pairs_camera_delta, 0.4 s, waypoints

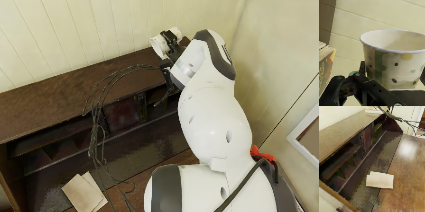R 23 -267 834, -46 -66 59, -27 -53 -80, 78. Camera 897, 0 -63 -77

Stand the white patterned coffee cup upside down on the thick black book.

position x=+57 y=-11 z=+36 rotation rx=+26.7 ry=+35.8 rz=-26.4
